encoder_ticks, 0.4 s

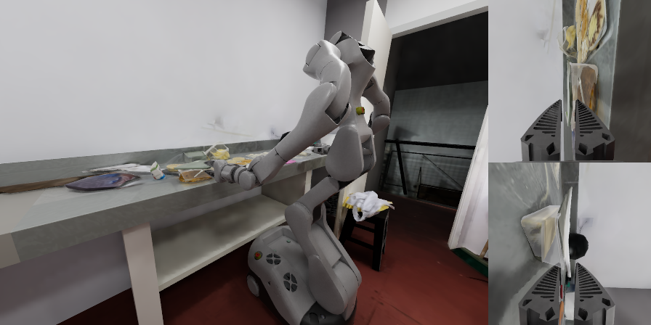R joints -103 -46 -3 -83 -28 -15 -40, 463 -622 69, 92 -40 -5, 4 -2 100, 36. L joints 120 36 -16 -86 52 -13 41, 379 520 81, 100 6 -6, -6 -1 -100, 34. Camera -410 910 300, 76 -61 -22, -63 -78 0
873,1522,2010,1108,1729,1877,1596,36,3416,2455,1871,1073,2639,1899,2514,34

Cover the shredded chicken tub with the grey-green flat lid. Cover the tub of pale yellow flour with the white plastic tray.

850,1524,2016,1090,1730,1871,1590,44,3416,2455,1870,1073,2638,1900,2514,38
